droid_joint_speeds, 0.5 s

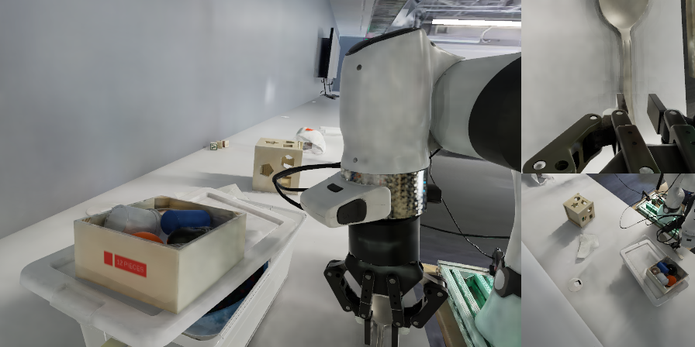R joints 11 -14 29 -153 16 133 -51, 277 248 45, -17 -1 -99, -97 19 16, 27. Camera 354 611 341, 24 -93 -29, -96 -27 7

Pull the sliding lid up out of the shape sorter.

[-0.19, -0.10, -0.36, 0.04, 0.14, -0.35, -0.16, 0.62]
